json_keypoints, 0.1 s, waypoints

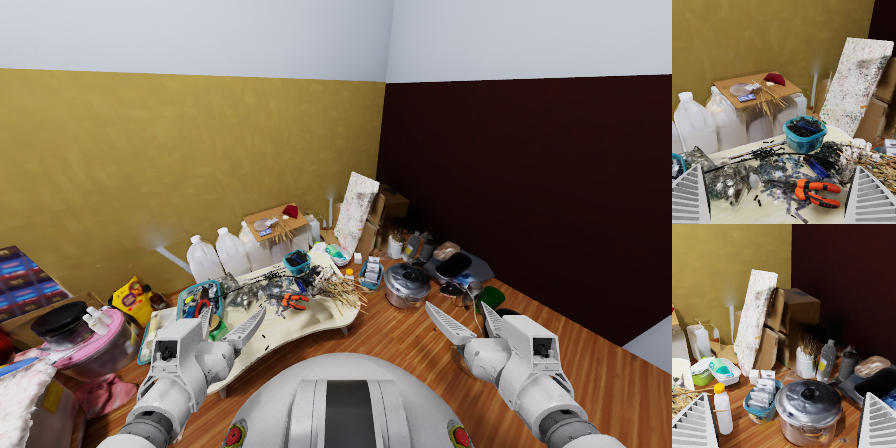R 336 -262 270, 94 -1 -34, -1 -100 1, 119. L 334 267 255, 93 2 -37, 2 -100 0, 119. Base. Camera 37 24 706, 84 0 -55, 0 -100 0
{"right": {"points": [223.4, -261.3, 311.8, 336.6, -192.8, 270.0, 335.5, -331.9, 270.9]}, "left": {"points": [221.9, 265.2, 299.0, 334.8, 197.7, 255.1, 332.3, 336.6, 255.1]}, "base": [0.0, 0.0, 0.000]}

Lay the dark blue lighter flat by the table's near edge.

{"right": {"points": [223.4, -261.3, 311.9, 336.6, -192.8, 270.2, 335.6, -331.9, 271.1]}, "left": {"points": [221.9, 265.2, 299.2, 334.8, 197.7, 255.4, 332.4, 336.7, 255.4]}, "base": [19.5, 0.1, -0.019]}
